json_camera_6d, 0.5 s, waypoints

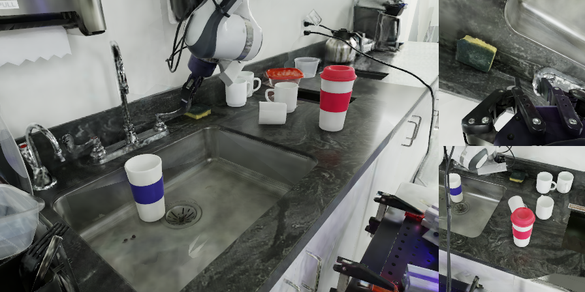R -98 -138 891, -39 65 66, -30 58 -75, 35. Camera 384, -4 -89 -46
{"arm": {"position": [-0.098, -0.138, 0.891], "rotation": [0.870, 0.493, 0.030, -0.304, 0.583, -0.753], "gripper": 0.035}}

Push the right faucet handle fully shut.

{"arm": {"position": [-0.109, -0.142, 0.908], "rotation": [0.891, 0.447, 0.083, -0.231, 0.603, -0.764], "gripper": 0.034}}
